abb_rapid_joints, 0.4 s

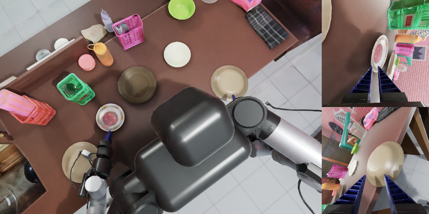R joints 80 -36 18 -117 -49 -50 -54, 31 -387 61, 83 -40 -39, -54 -44 -72, 51. L joints 40 63 -8 -125 124 9 87, 259 243 37, 70 -47 -53, 45 -29 85, 17. Camera 84 47 1062, 13 -9 -99, -58 -81 0
T_ROB_R: MoveAbsJ [80.0,-36.0,17.7,-117.4,-49.2,-49.6,-53.8], vmax, fine, tool0;
T_ROB_R: g_MoveTo 51.2;
T_ROB_L: MoveAbsJ [39.9,62.7,-7.6,-125.2,124.0,9.2,87.4], vmax, fine, tool0;
T_ROB_L: g_MoveTo 17.3;

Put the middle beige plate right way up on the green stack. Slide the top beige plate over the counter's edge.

T_ROB_R: MoveAbsJ [71.4,-32.3,29.8,-103.0,-49.3,-68.7,-22.4], vmax, fine, tool0;
T_ROB_R: g_MoveTo 50.2;
T_ROB_L: MoveAbsJ [51.6,63.6,10.2,-126.2,122.9,22.9,98.6], vmax, fine, tool0;
T_ROB_L: g_MoveTo 55.6;
